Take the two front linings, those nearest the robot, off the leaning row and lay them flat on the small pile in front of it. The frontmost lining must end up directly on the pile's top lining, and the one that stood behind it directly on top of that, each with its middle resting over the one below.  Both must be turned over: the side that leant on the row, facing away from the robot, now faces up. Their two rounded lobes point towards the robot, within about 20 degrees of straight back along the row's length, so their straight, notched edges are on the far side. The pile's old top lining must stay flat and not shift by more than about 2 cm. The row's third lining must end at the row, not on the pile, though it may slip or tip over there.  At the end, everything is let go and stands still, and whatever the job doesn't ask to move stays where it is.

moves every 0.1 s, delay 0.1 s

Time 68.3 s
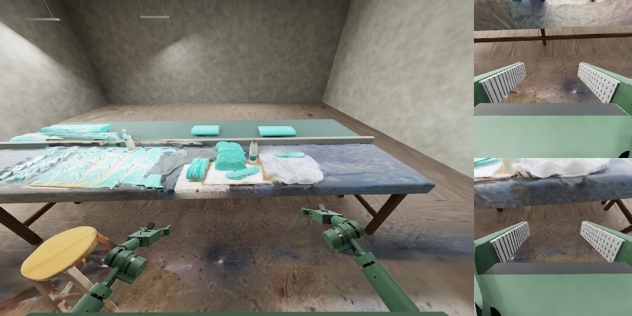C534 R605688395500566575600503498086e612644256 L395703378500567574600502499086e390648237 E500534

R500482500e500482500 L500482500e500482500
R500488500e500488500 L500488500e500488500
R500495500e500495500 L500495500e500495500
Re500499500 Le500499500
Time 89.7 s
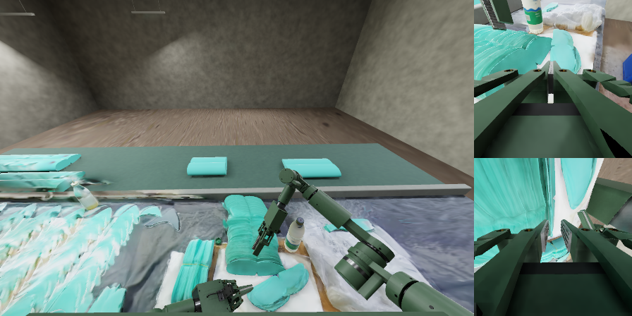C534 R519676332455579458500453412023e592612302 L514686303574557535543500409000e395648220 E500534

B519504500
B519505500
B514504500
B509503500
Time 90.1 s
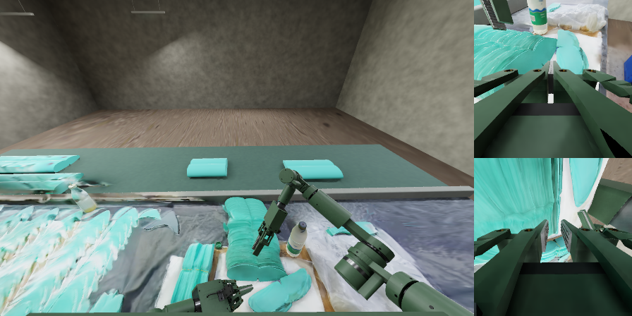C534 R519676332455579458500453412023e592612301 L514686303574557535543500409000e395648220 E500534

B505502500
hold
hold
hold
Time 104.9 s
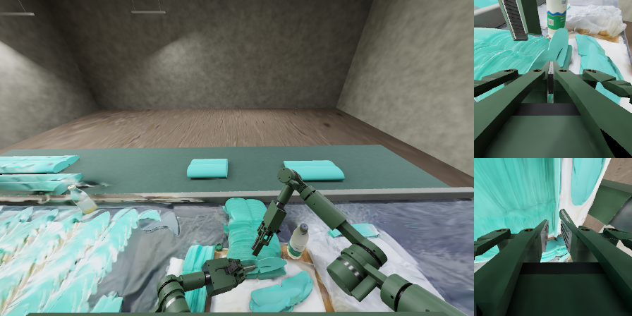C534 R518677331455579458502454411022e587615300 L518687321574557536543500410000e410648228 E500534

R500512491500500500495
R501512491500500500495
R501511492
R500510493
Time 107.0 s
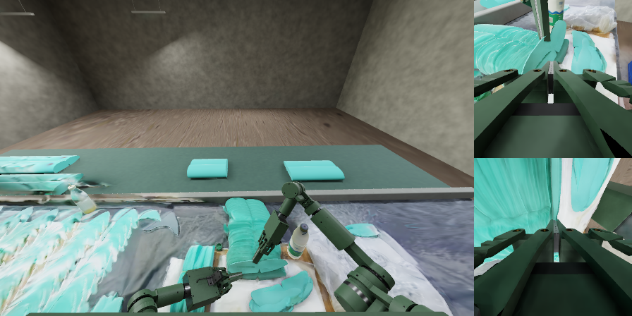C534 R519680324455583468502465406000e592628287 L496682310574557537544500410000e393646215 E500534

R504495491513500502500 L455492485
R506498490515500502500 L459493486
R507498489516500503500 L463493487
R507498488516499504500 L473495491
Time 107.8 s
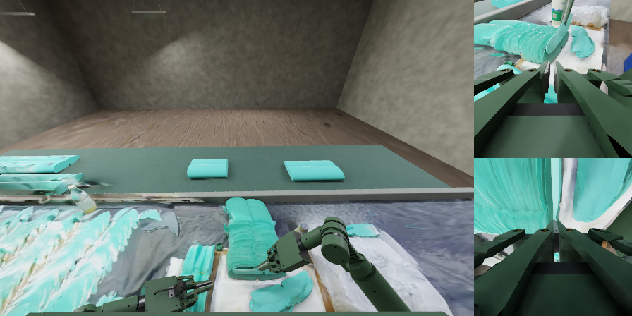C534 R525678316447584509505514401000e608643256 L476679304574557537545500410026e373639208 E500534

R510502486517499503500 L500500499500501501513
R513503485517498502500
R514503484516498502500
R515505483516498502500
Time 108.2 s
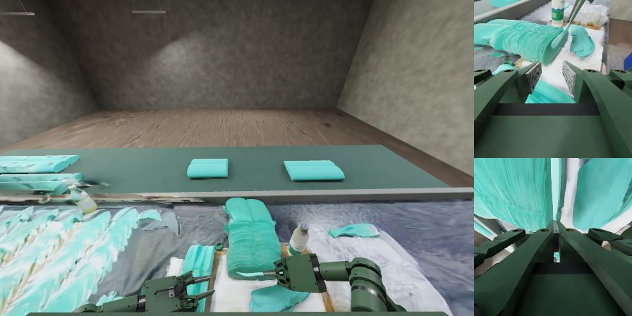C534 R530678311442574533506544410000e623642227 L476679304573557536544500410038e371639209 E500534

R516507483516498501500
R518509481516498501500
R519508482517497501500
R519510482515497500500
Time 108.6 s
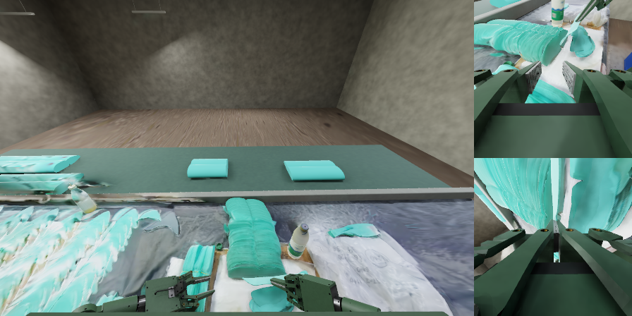C534 R536680305439563548507565424000e634632205 L476679303573557536544500410038e371639209 E500534

R517508483513498501500 Le493498504
R514508485510498501500 Le492498504
R512507488509499500500
R508504493507499500500
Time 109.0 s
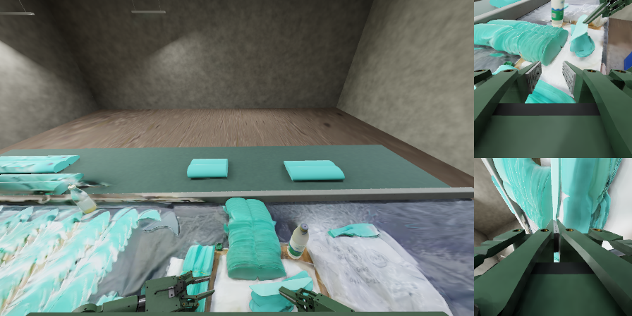C534 R542682300436552557508578438000e641620192 L476679304573558536544500410038e370639210 E500534

R505503494503499500500
R503501497
hold
hold
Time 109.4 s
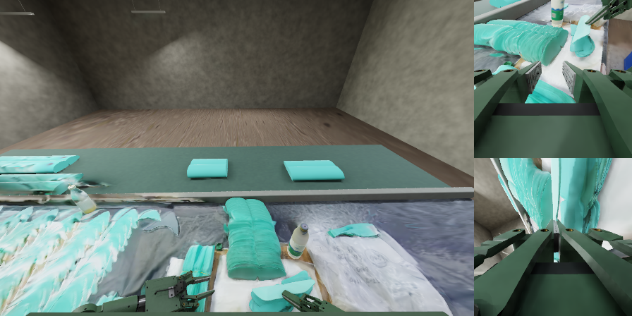C534 R544683299436550558508580440000e642617189 L476679303573558536544500410038e370639210 E500534

hold
hold
R501505500503500500500
R501510500506500501500
R501512498505500501500
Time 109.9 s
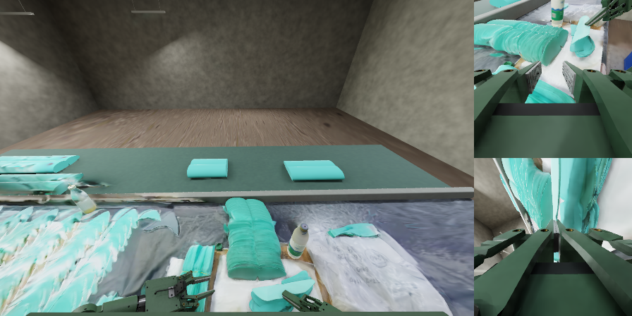C534 R544685299435547561507583444000e641617188 L476679303573558536544500410038e370639210 E500534

R501512498505500500500
R500506499
hold
hold
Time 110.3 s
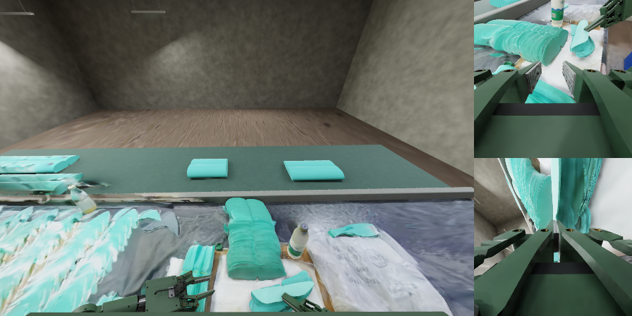C534 R544688298435544562507585448000e639617187 L476679303573558536544500410038e370639210 E500534

hold
R500500500500500500514
R500500500500500500513
R500499501500500500512
hold
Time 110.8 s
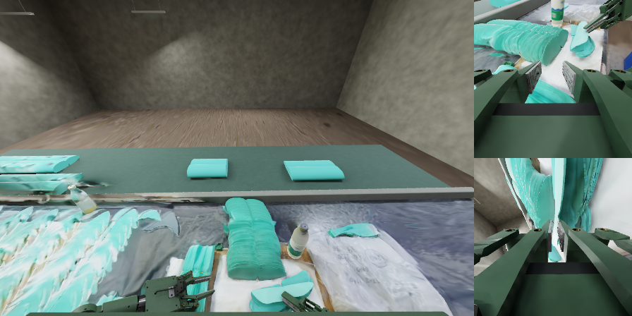C534 R544688298435544562507585448011e639617187 L476679303573558536544500410038e370639210 E500534

hold
hold
hold
R503496481
R505493462
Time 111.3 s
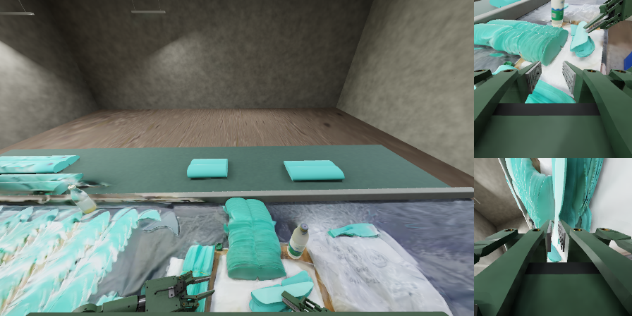C534 R545687295435543563507585448011e639614184 L476679303573558536544500410038e370639210 E500534

R504487469499500500507
R502480482499500500507
R501472493500500500521
R501468497500500500518
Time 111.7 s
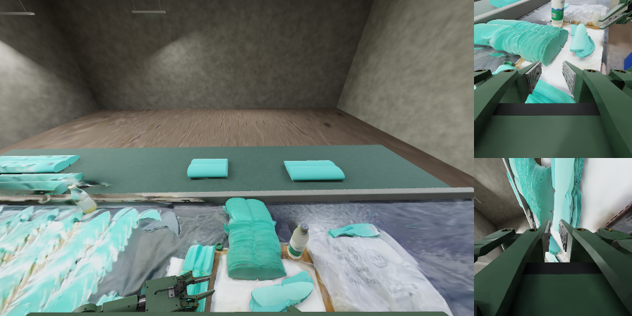C534 R546677286435544563507585448026e639604176 L476679303573558536544500410038e370639210 E500534

R500475499500500500523
R500484500500500500514
R500492500500500500509
hold
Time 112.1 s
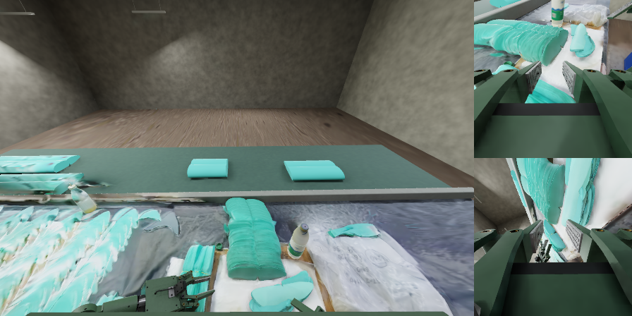C534 R546671286435544563507585448043e640600174 L476679303573558536544500410038e370639210 E500534

hold
hold
hold
hold
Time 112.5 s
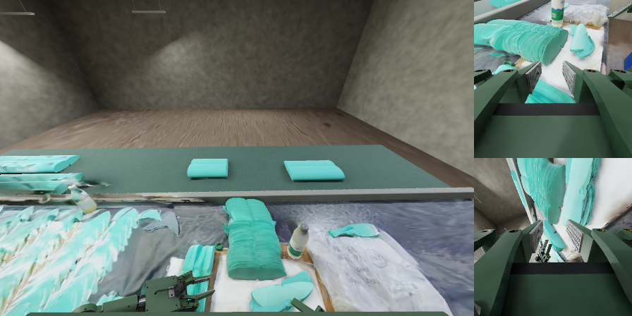C534 R546671286435544563507585448043e640600174 L476679303573558536544500410038e370639210 E500534

hold
hold
hold
hold
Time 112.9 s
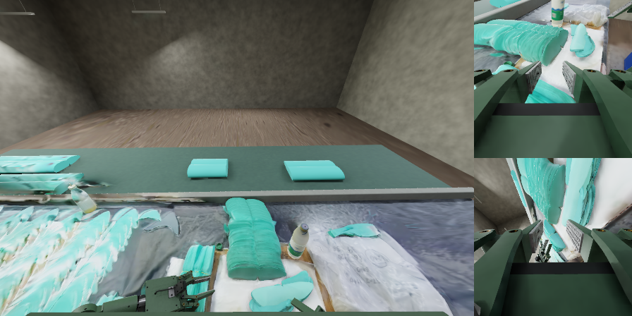C534 R546671286435544563507585448043e640600174 L476679303573558536544500410038e370639210 E500534

hold
hold
hold
hold
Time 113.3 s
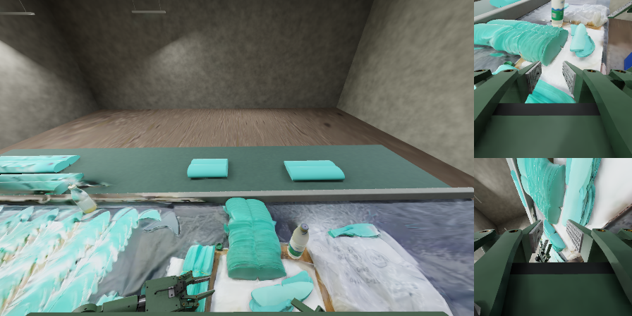C534 R546671286435544563507585448043e640600174 L476679303573558536544500410038e370639210 E500534

done
